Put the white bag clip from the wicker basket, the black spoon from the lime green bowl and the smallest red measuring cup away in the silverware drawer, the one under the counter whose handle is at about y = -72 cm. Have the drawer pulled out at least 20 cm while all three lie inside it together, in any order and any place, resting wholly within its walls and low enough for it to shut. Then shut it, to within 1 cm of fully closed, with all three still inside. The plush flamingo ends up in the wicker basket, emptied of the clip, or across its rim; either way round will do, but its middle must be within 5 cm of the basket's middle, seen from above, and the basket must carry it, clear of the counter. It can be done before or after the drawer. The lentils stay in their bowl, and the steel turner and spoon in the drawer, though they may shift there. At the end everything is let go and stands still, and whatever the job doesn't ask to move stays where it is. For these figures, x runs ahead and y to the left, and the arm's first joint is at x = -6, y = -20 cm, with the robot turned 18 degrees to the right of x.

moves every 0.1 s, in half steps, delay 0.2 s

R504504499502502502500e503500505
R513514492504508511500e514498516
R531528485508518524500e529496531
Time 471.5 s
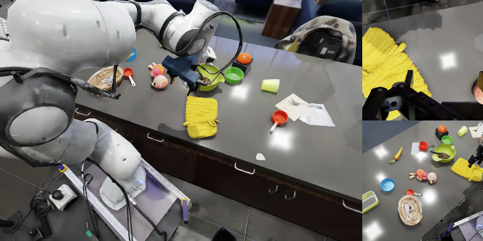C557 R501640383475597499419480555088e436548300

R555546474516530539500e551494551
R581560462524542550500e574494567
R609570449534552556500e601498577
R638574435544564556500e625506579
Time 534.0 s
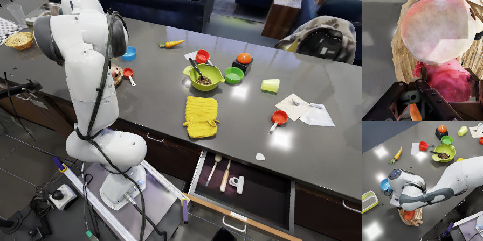C557 R389674451485597481578500438054e439563360

R505498495
hold
hold
hold
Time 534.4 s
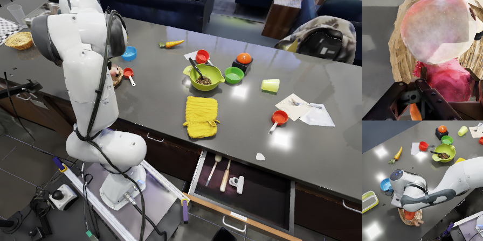C557 R390673450486597483578500438054e439562358

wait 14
R497510504
R497520504
R498530502
R500534500
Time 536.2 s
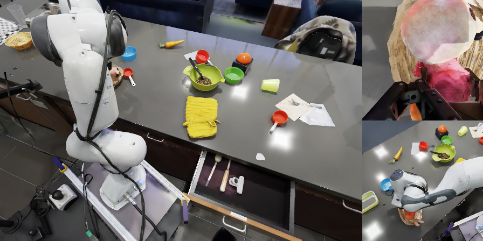C557 R390674450486597483578500437054e439563359

R500532500
R502528498
R503518496500498498534
R505510497500498498534
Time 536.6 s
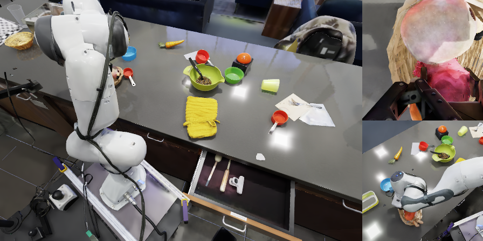C557 R389679451485597482578501437054e439564360

R505504497501498496534
R505502497501498496528
R505502497500500498518
R503500496500500498509
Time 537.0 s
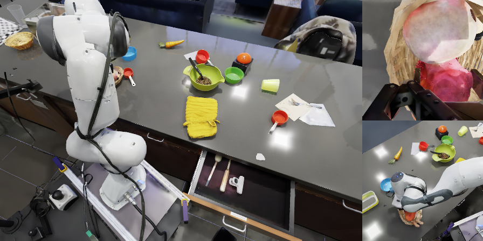C557 R389680451485597482578501437079e439565361

hold
R503500496
hold
hold
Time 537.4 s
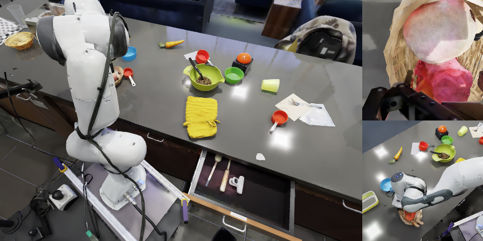C557 R389680451485597482578500437088e439565361

hold
hold
hold
R502462498
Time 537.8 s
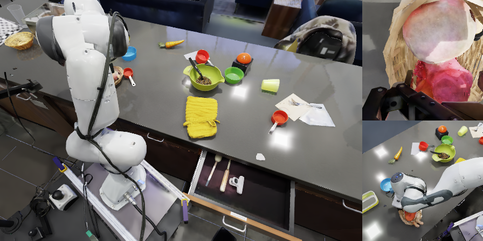C557 R389680451486597482578500437088e439564361

R500426498
R501392496
R499368494
R497360493498500502460
R493362491495500503460
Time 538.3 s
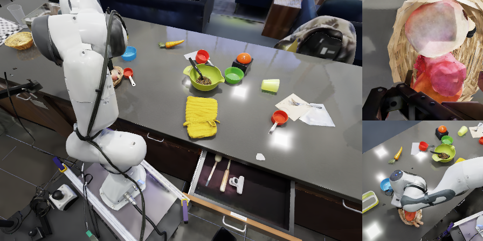C557 R391670451488598484578500437088e438562357

R489404490495500505460
R489444492493500505460
R489480492493500507466
R489496494493500507476
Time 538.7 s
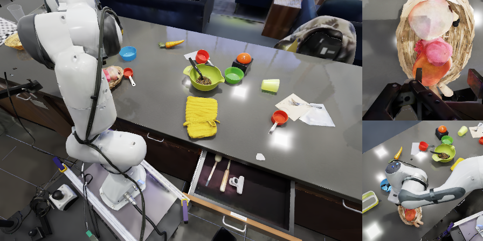C557 R391653451489598486578500438055e437558351

R486500496493500507486
R486500496493500507500
R488500498493500507500
R491498503495500505500
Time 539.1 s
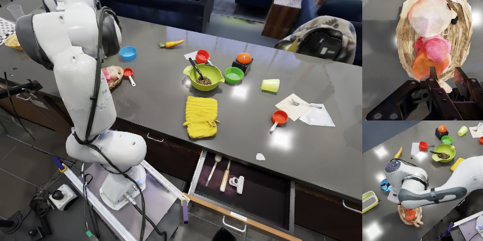C557 R391653450488598484578499437031e438558351

R495498505
R497498506
hold
hold
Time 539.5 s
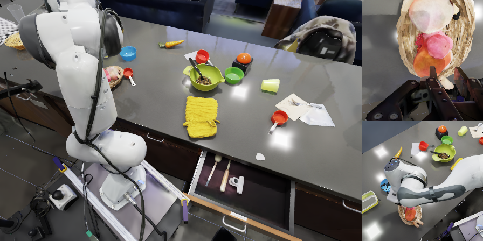C557 R390653450486597482578500437031e438558352

hold
hold
hold
hold
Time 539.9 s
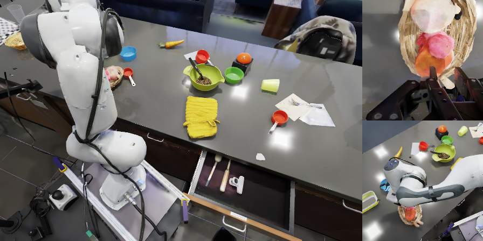C557 R389653451486597482578500437031e438559353

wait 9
R504500499500502500500e499498496
R508504501500510498500e501498496
R511510508500522498500e501498496
R514518512498538498500e500498498
R519526519498552500500e500498498
R524534528500566500500e500500498
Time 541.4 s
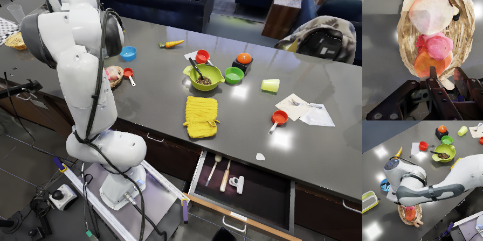C557 R391653451485597482574499433031e438559353

R527540533500576498500e502500498
R533542536498586498500e502500498
R539544537496594497500e500500500
R544544539496600499500e500500500
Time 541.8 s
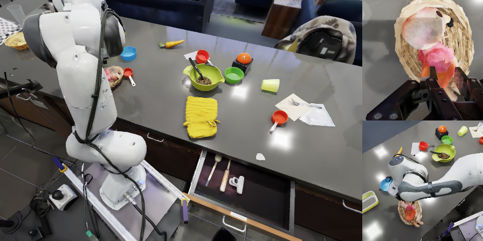C557 R396658455480597486547497412031e439559353

R552544541496604499500e500500500
R558544540494608499500e500500500
R563544538494610501500e500500498
R565542537494608501500e500500498
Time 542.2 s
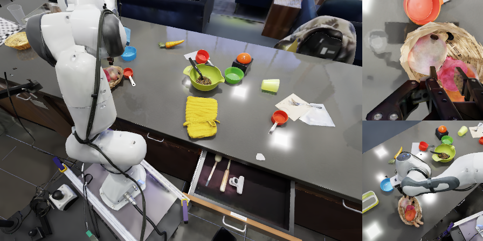C557 R404664461475597494500494400031e440559354

R568538533493606503500e500500498
R566536529493602503500e500500498
R565532525493596503500e500498498
R561530522495588503500e498498498
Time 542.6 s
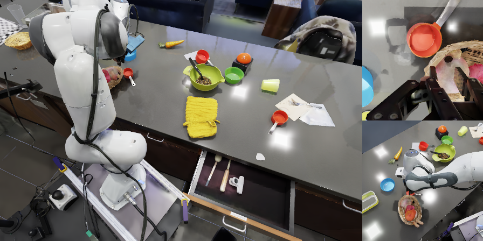C557 R416669466473596503450489414031e441559354

R556526519497578504500e498498498
R546522513497566504500e498498498
R535516510498552502500e498498498
R523512506500538502500e496498497
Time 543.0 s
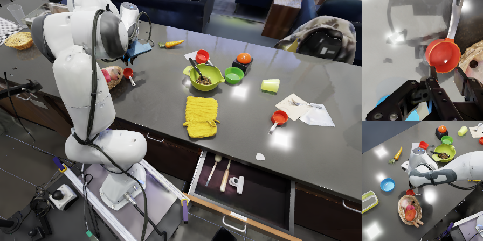C557 R425673469474596511421485441031e441559354

R509508506500524500500e496498497
R502506502502514500500
R498504502502510498500
R498504502502508498500
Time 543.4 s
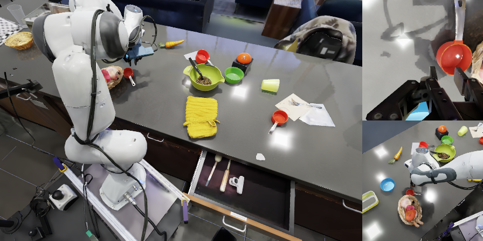C557 R428673470475596513414484452031e441559354

R498504502502506498500
R498504500502506498500
R498504500
hold
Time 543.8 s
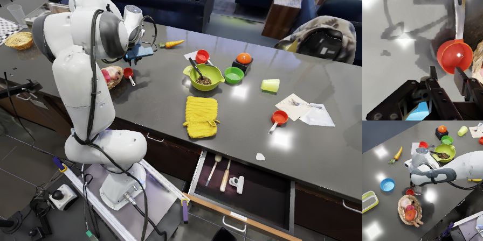C557 R428674470475596514413484453031e441559354

hold
hold
R502496498
hold
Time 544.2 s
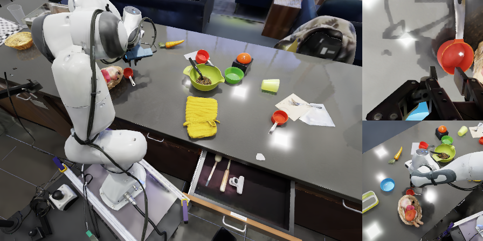C557 R428674470476596515412485454031e441559354

hold
hold
hold
hold
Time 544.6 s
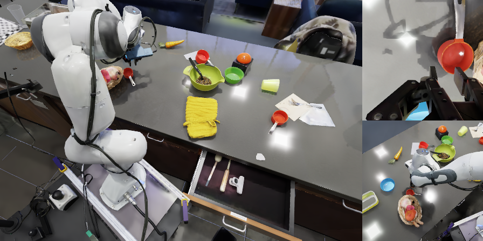C557 R428674470476596515412485454031e441559354

R489526506505498495500
R482546511508498489500
R482548511508498487500
R484558512506498491500
R490556515503498494500
R497554518
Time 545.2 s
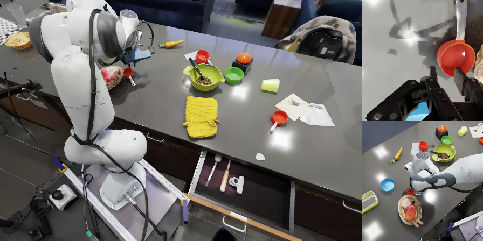C557 R425679470479596518412490453031e439560355

R499548518
R499542518
R495534519
R495530517
